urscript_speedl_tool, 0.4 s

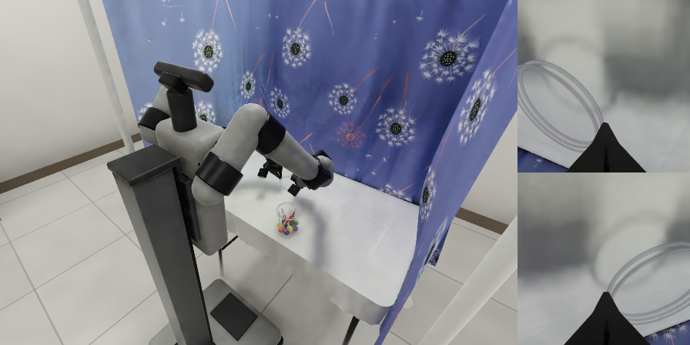R 191 757 981, -14 92 37, -79 -34 52, 0. L 107 750 1056, 39 92 -8, -70 35 62, 0. Camera 814, 0 56 83, 100 0 0

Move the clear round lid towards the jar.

speedl(in_tool([0.044, -0.003, -0.117, 0.01, 0.02, -0.02]), a=5) # right
rq_move(255) # right
speedl(in_tool([0.052, -0.082, -0.085, -0.03, -0.01, -0.02]), a=5) # left
rq_move(255) # left
